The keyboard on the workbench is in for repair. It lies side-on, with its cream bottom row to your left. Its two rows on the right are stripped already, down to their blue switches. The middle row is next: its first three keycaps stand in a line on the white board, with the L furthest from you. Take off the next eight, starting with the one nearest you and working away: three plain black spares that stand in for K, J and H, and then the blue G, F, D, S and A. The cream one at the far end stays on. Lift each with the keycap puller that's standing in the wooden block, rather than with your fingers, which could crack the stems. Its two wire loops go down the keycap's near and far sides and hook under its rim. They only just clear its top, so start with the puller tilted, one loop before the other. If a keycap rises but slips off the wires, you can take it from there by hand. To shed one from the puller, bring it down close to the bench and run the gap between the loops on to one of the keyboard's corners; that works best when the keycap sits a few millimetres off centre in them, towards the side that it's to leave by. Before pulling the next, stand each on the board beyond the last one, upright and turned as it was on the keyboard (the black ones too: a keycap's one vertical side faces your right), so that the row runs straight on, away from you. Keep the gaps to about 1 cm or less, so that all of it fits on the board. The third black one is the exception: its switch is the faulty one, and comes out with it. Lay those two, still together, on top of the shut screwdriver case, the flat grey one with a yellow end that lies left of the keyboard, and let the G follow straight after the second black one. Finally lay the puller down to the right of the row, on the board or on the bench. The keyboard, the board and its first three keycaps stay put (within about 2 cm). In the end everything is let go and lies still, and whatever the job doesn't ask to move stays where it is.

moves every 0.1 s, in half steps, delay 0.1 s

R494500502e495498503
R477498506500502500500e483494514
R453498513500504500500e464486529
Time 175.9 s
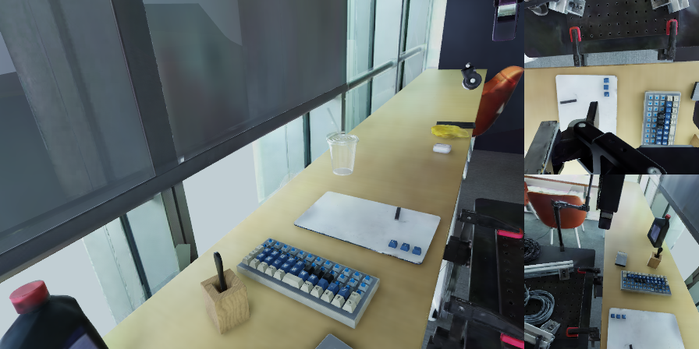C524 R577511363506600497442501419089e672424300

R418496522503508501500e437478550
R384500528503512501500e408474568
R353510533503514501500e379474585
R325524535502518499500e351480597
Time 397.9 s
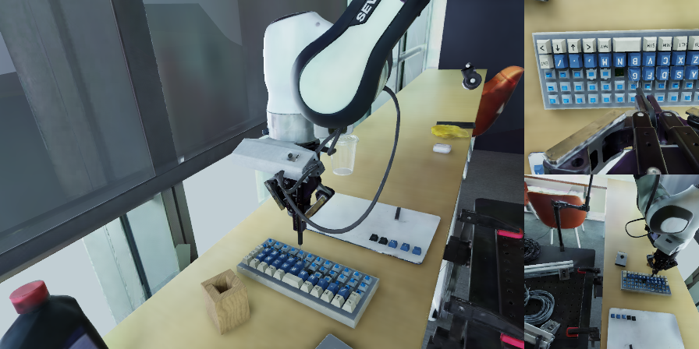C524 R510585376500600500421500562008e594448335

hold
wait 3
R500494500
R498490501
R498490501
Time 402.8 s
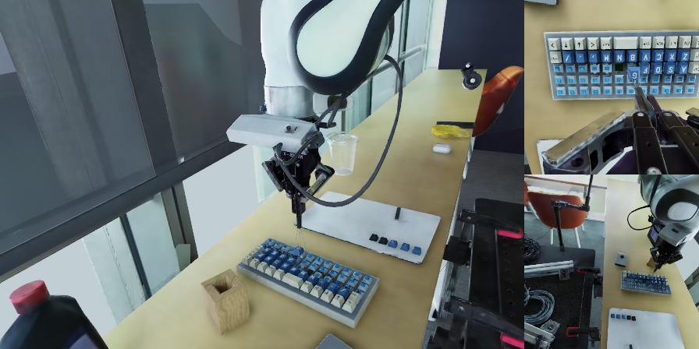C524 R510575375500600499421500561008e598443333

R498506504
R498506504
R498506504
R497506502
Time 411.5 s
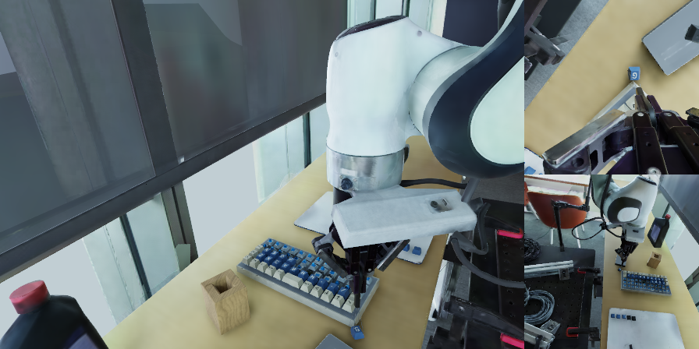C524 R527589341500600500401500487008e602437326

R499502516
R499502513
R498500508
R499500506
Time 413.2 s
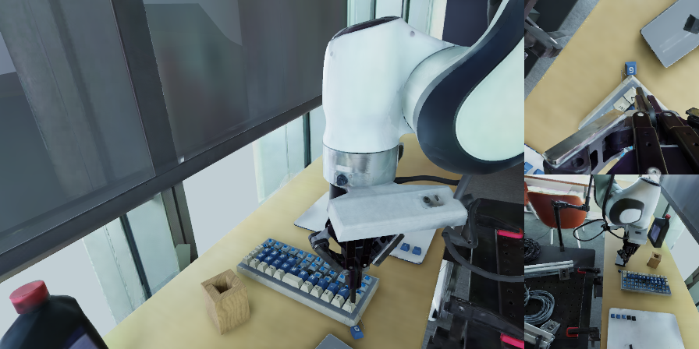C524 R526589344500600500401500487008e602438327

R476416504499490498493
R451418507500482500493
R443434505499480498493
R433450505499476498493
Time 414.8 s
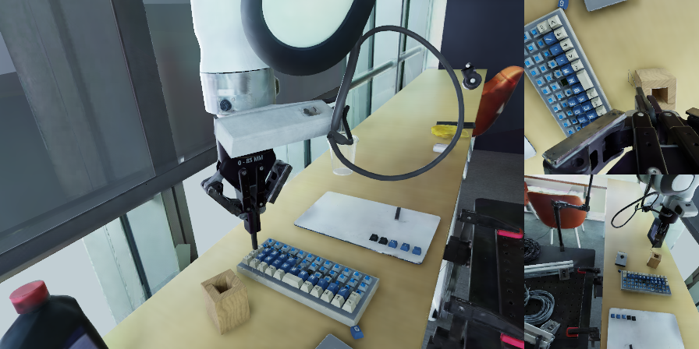C524 R487565351498600499414498450008e593447331

R438512508502494496493
R448514506504496495493
R461512503504496495493
R471514500504496495493
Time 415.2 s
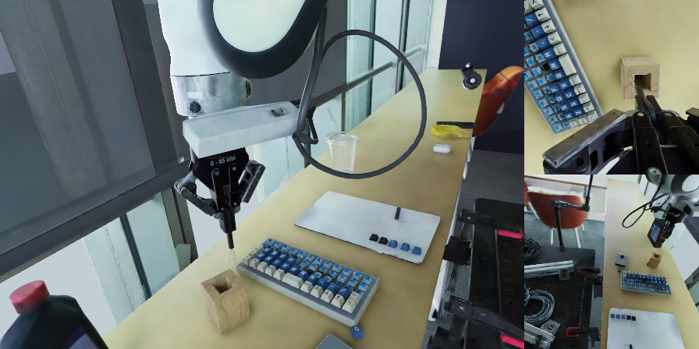C524 R479567353498600498415498448008e588453332

R477516499
R483518497
R485518496
R487518495
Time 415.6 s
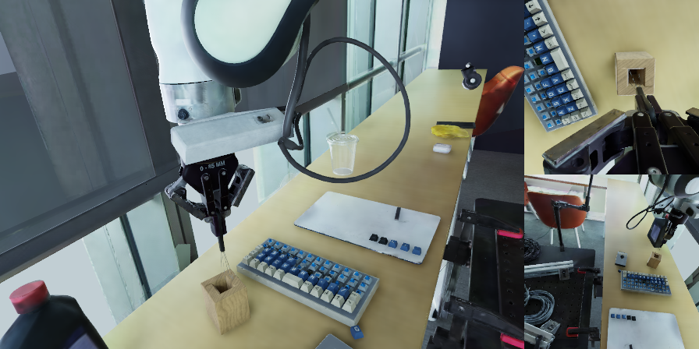C524 R476569354499600498415498447008e586457333

R487516495
R491512494
R495506493
R499504491
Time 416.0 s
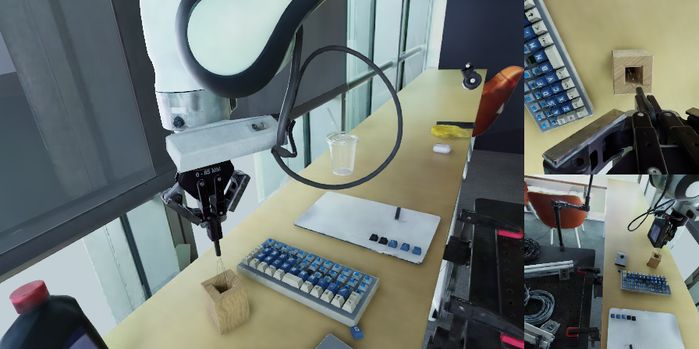C524 R475571354499600498415498447008e584459333

R502500492
R502500492
R502500492
R502500492
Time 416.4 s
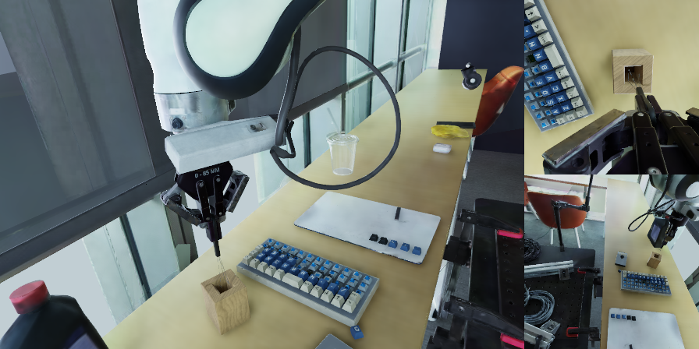C524 R475571354499600498415499447008e584459333

R500502493
hold
hold
hold
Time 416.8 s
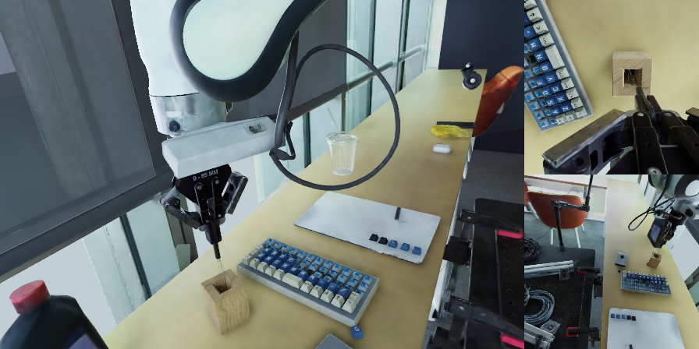C524 R475571353500600500416500446008e583460333

hold
hold
hold
hold
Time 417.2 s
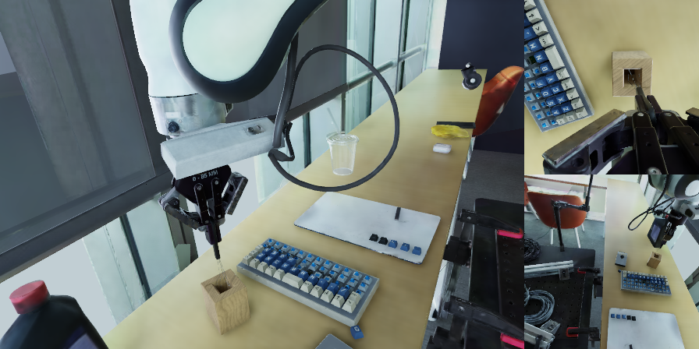C524 R475571353500600500415500447008e583460333

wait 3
R499502506
R497504509
R496508508
R496512505
R497518502
R498520501
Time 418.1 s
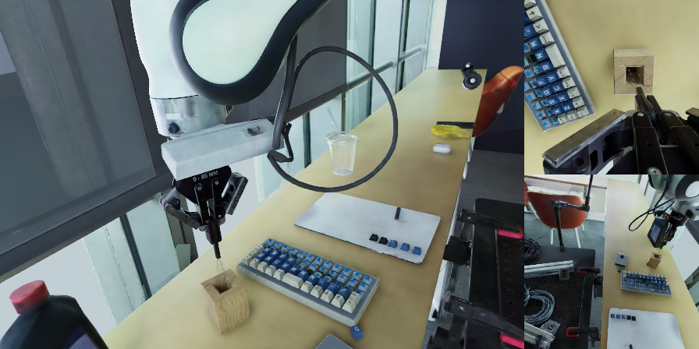C524 R475572354501600500415501447008e583461333

R496518501
R496518501
R496520501
R496520501
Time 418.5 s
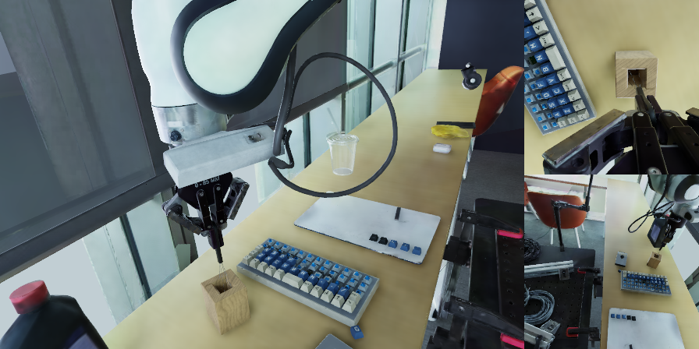C524 R475574354502600500415502447008e582462333

R494522499
R492524498
R492522498
R492524498
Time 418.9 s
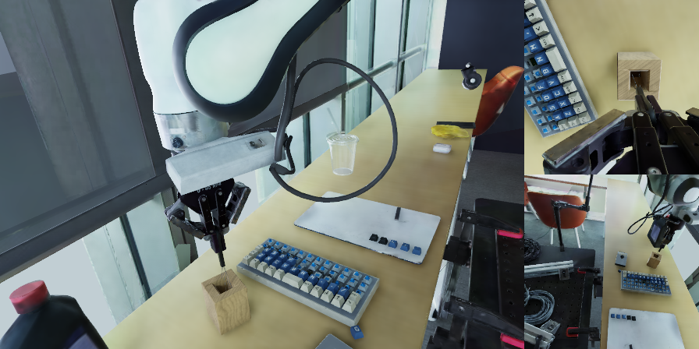C524 R476576354503600500415502447008e582463333

R492524498
R492522498
R492522498
R492524498
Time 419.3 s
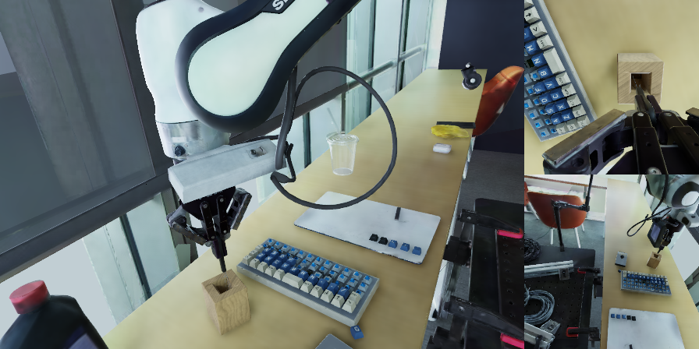C524 R476579354503600500415502447008e581464333

R492522498
R492524498
R492524498
R492522498
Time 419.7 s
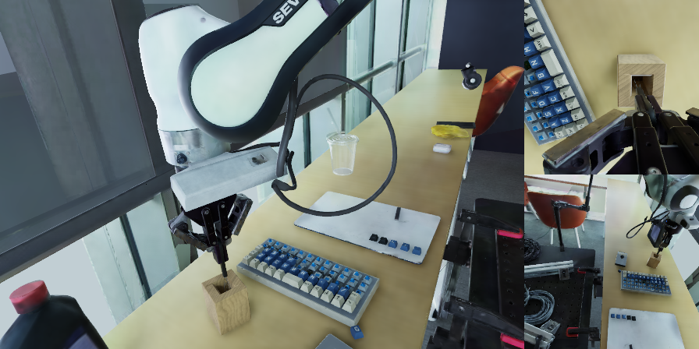C524 R476582354503600500415502447008e581465334

R492522498
R492522498
R492522498
R492522498
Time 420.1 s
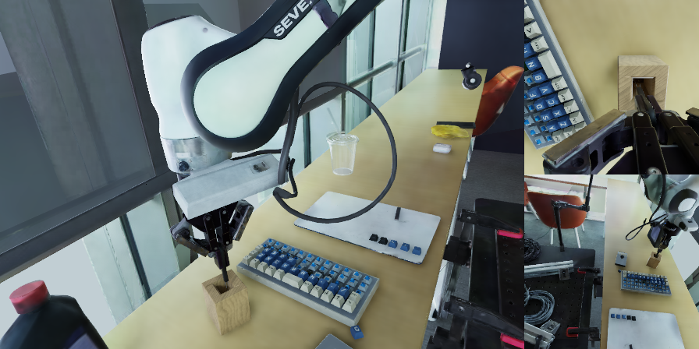C524 R476584354503600500415502447008e580466334

R492524498
R492522498
R490516500
R490512500
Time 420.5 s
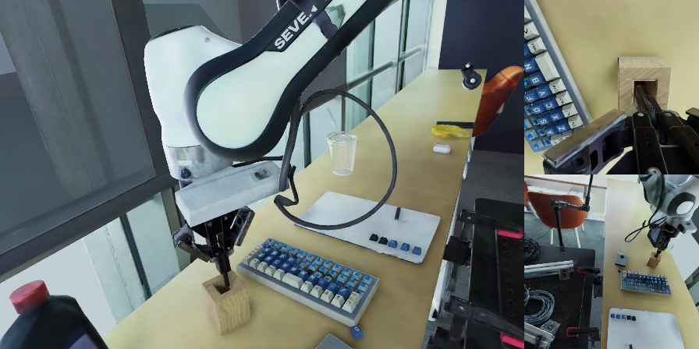C524 R476587354503600500415502447008e580468334

R490508500
R490506500
R490504500502500506493
R490504500502500506493
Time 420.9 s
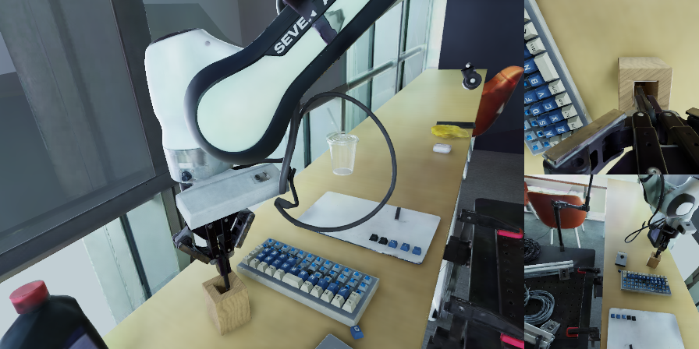C524 R476587354502600500415502447008e579468334

R493504500
hold
hold
hold
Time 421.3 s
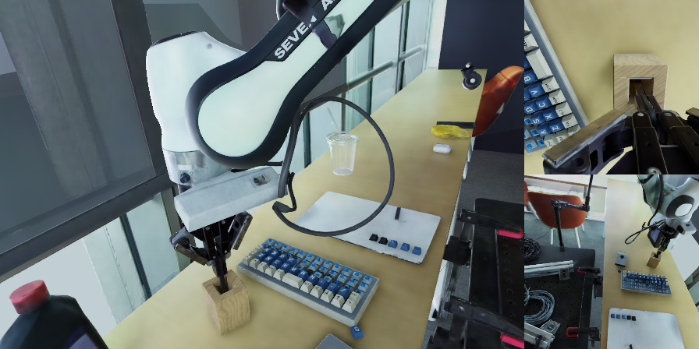C524 R474588354500600500415500447008e579469334

R504498499
R506498498
R506498498
R506498498
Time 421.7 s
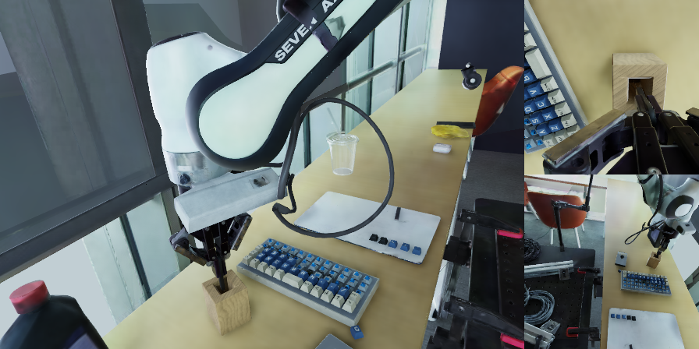C524 R474588354500600500415500447008e579469334

R504496499
R504496499
R504496499
R504496499
R503496501
R503496501
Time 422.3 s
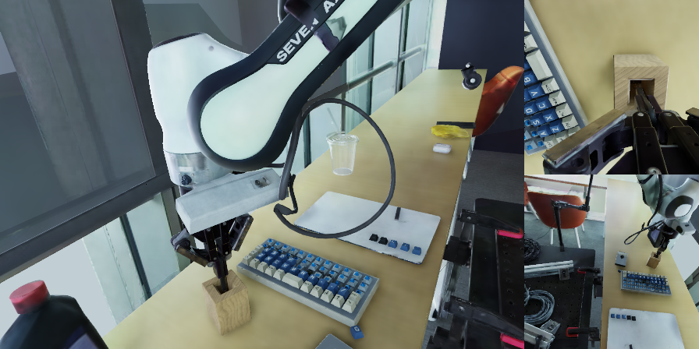C524 R475588354500600500415500447008e579468334

hold
hold
hold
hold
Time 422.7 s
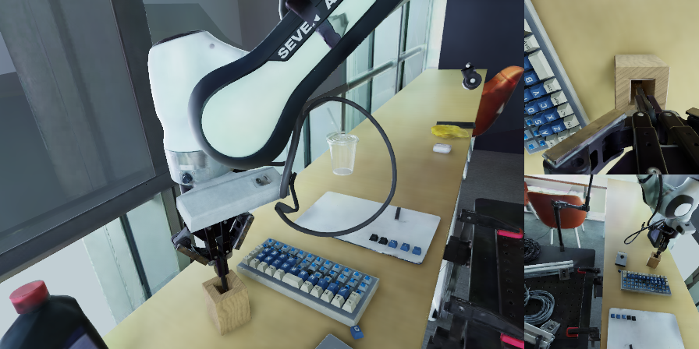C524 R475588354500600500415500447008e579468334

hold
R497500499498500501525
R497500499498500501525
R503486493498500501524
R508474487499500498515
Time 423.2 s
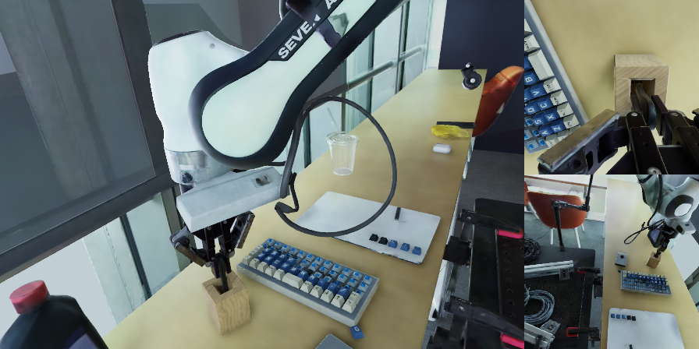C524 R475588354500600500415500447021e580467334

R517448472499500498507
R525426459
R551426451499504498500
R573436448498508497500
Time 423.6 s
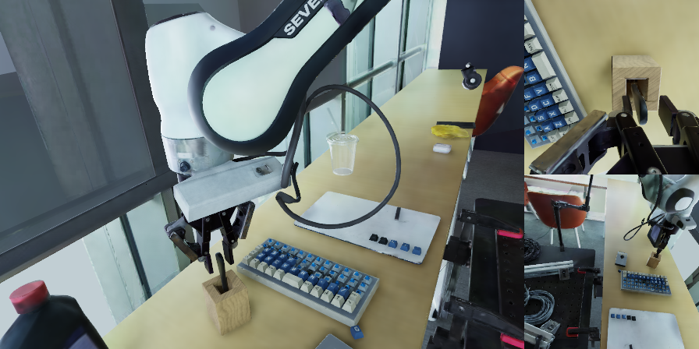C524 R476580350499600501415499447032e583461332

R594474457498514497500
R602506469496518498500
R602532476497520499500
R601542482497522499500
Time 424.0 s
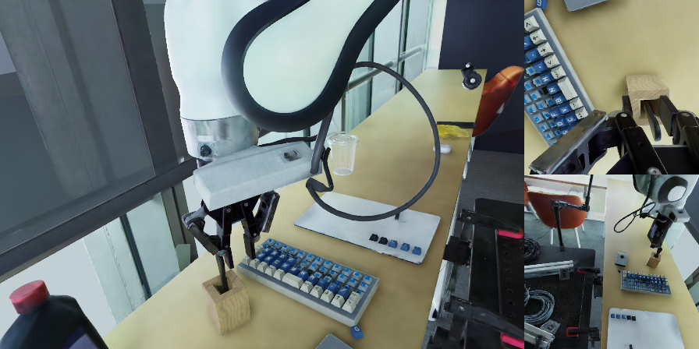C524 R488578346500600501412501453032e588452329

R598542484496524501500
R594538485497524502500
R591534484497524502500
R588532483497524502500
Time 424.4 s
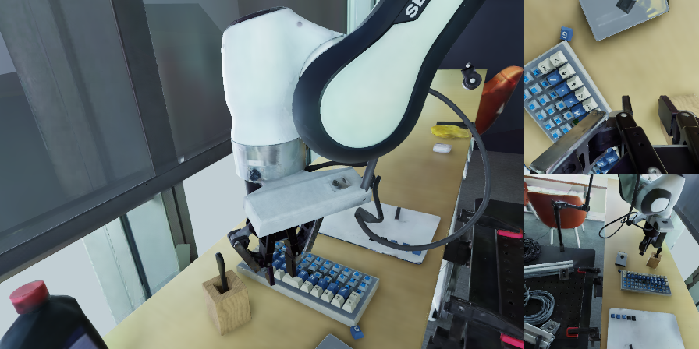C524 R501585344501600501407501462032e592447329

R585530483497524502500
R584532481498524501500
R584532481498524501500
R580532482498522501500
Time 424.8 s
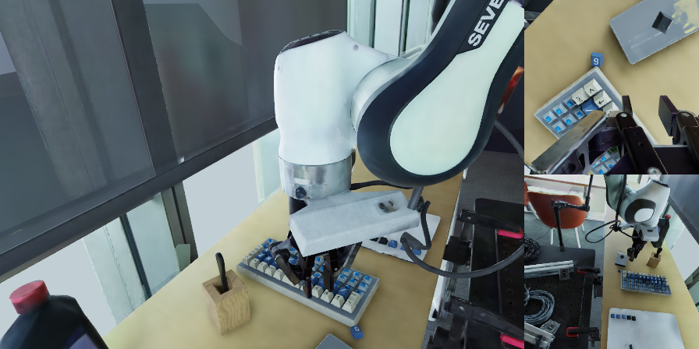C524 R516593343501600501403501474032e595444328

R553518486497516502500
R536522490498512501500
R524524493498512501500
R517530493499510503500
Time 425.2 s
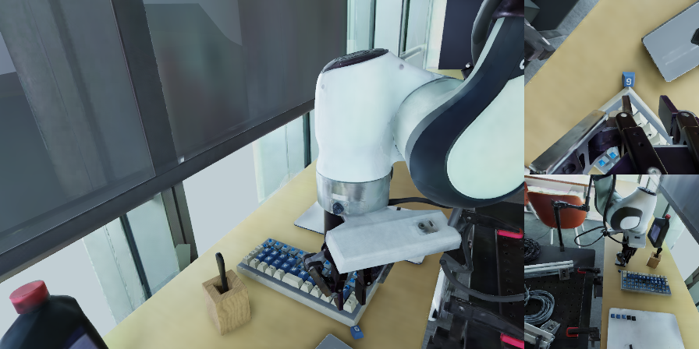C524 R526597341501600501402501481032e596443327

R513532494499508503500
R503526493498506501500
R494528495
R486528497
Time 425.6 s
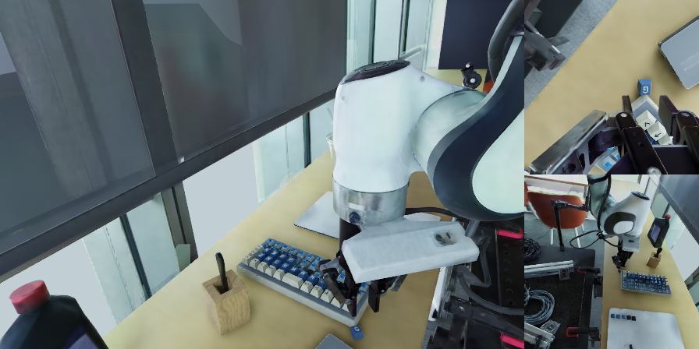C524 R530600341501600501401501483032e596443327

R482530498
R482532498
R480532499
R477532499
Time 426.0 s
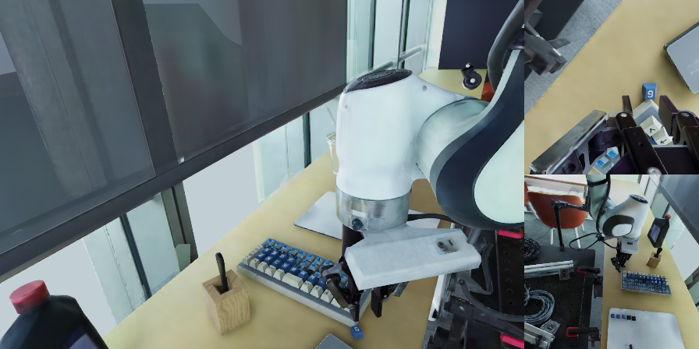C524 R531603341501600500401501484032e594445328

R477528499
R476522500
R473518499
R471514500
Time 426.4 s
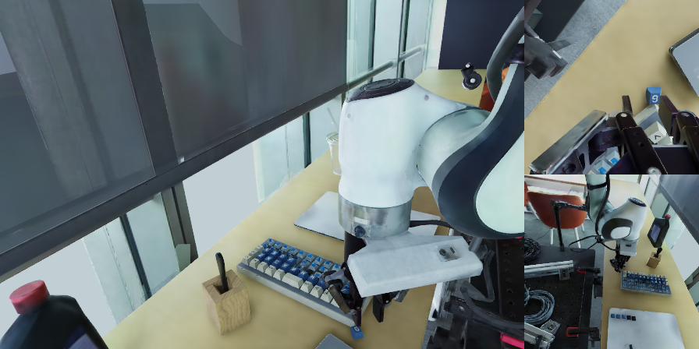C524 R531605340501600500401501484032e593446328

R471512500
R476512500
R484512501
R491508501
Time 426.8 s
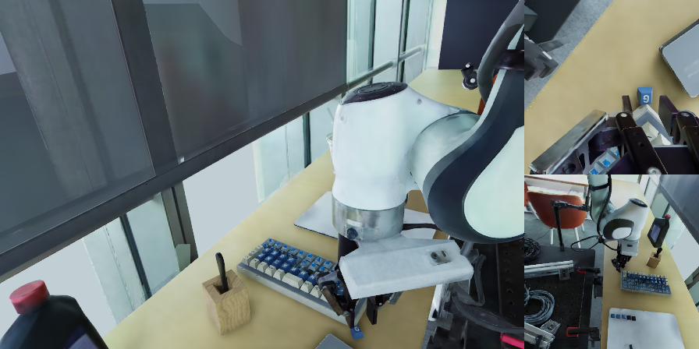C524 R528606340500600500401500485032e592447328

R498504501
hold
R504496499
R504494499
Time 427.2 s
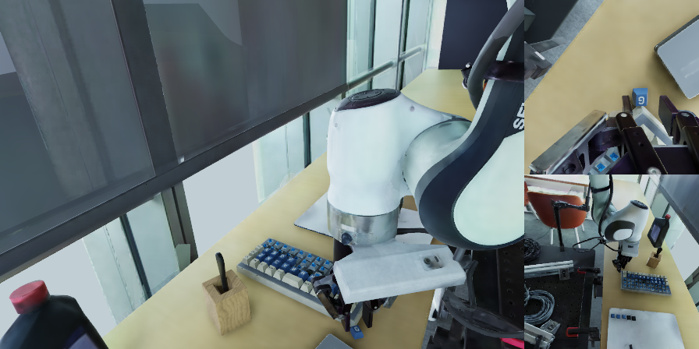C524 R527607340500600500401500486032e591449328

R504494499
R504494499
R504494499
R504494499
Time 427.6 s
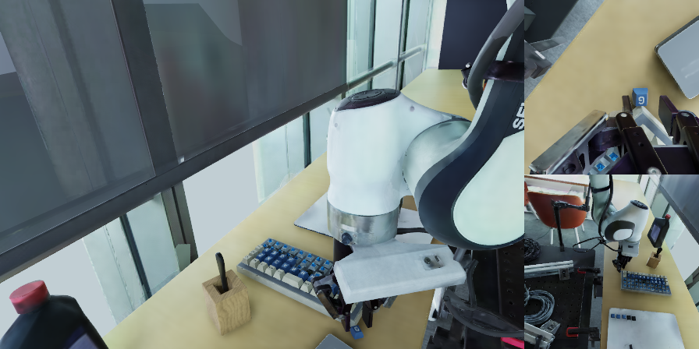C524 R527607340500600500401500485032e591449328

R504494499
R504494499
R504494499
R504496499
R504496499
